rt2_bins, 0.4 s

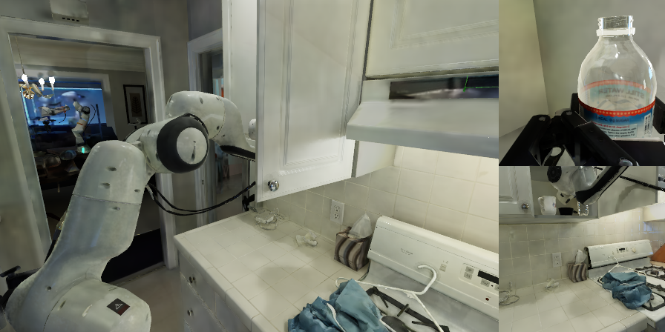R 829 -55 592, 64 -77 0, -77 -64 -5, 61. Camera -34 -443 698, 68 69 -26, 71 -70 0

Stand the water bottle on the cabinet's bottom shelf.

0 130 128 121 127 127 128 191
